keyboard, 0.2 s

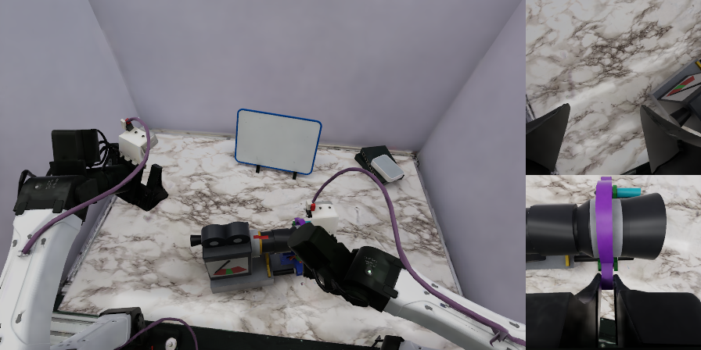R 130 625 260, -9 71 69, 99 0 13, 13. L -250 524 390, 40 60 70, 87 1 -50, 81. Camera 810, 2 78 63, 100 -3 0

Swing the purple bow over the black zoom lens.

R> x7 L> x1
